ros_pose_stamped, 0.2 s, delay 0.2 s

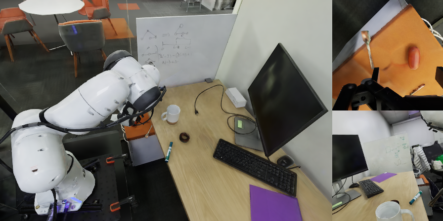R 305 442 -46, 21 18 -96, -76 65 -5, 86. Camera 230 -324 892, 27 62 -74, 95 -31 8
pose: {position: {x: 0.3049, y: 0.4423, z: -0.0457}, orientation: {x: -0.415, y: 0.899, z: 0.037, w: 0.135}}
gripper: {position: 0.0863}

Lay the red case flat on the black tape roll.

pose: {position: {x: 0.3086, y: 0.5113, z: -0.1381}, orientation: {x: -0.449, y: 0.874, z: 0.083, w: 0.166}}
gripper: {position: 0.0859}
